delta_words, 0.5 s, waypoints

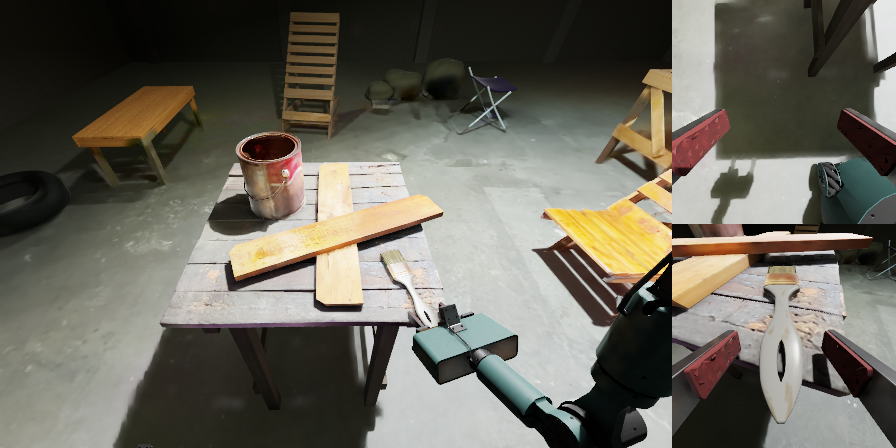R 192 534 314, -27 47 84, 95 1 30, 63. L -412 860 119, -1 90 44, 100 2 -2, 86. Base. Camera 553, 0 67 74, 100 0 0

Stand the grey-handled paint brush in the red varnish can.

R down 5 close 4 L right 0 B500500500
